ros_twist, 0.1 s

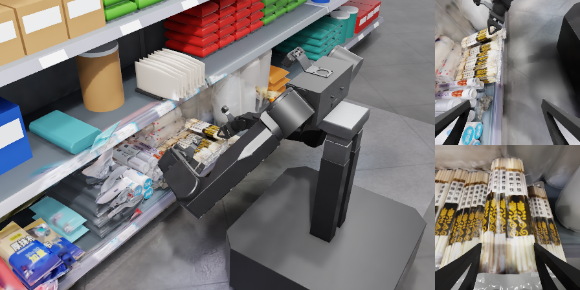R 650 -236 131, 76 0 -64, 0 -100 0, 68. L 524 159 248, 20 -79 -57, -94 1 -34, 96. Base. Camera -406 1289 1325, 48 -67 -56, -81 -58 0

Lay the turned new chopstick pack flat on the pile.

right_twist: {linear: {x: 0.010, y: -0.014, z: -0.051}, angular: {x: -0.02, y: 0.10, z: -0.03}}
right_gripper: {position: 0.026}
left_twist: {linear: {x: 0.000, y: 0.000, z: 0.000}, angular: {x: 0.00, y: 0.00, z: 0.00}}
left_gripper: {position: 0.096}
cmd_vel: {linear: {x: 0.000, y: 0.000}, angular: {z: 0.00}}
